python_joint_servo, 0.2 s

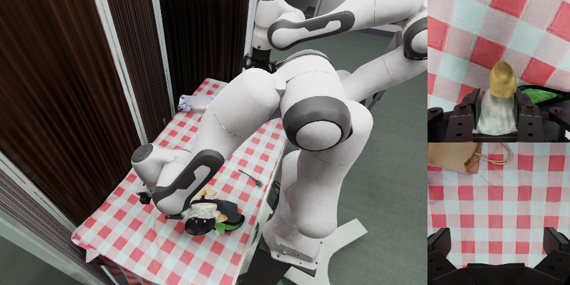R joints 0 -41 1 -153 0 113 45, 333 -249 308, 2 0 -100, -100 0 -2, 85. L joints 28 0 -8 -148 1 135 -47, 360 382 105, -22 -6 -97, 35 -94 -2, 29. Camera 66 684 934, 31 -59 -75, -89 -46 0
right.servo_j([-0.006, -0.721, 0.016, -2.677, 0.006, 1.975, 0.785])
right.gripper.move(0.085)
left.servo_j([0.484, -0.002, -0.140, -2.583, 0.023, 2.348, -0.821])
left.gripper.move(0.029)

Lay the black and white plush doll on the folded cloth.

left.servo_j([0.452, -0.095, -0.163, -2.711, -0.045, 2.405, -0.806])
left.gripper.move(0.000)
